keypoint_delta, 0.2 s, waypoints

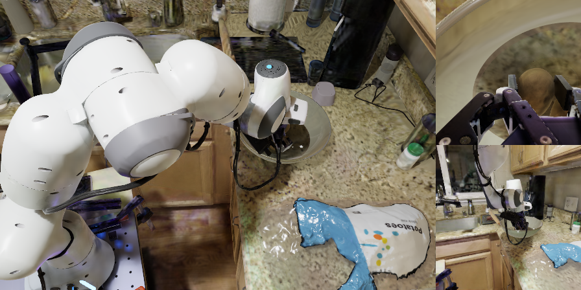R 181 820 620, 17 98 11, -50 -1 87, 46. Camera 863, 0 80 60, 100 0 0

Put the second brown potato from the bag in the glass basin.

R500500500481499534520500465
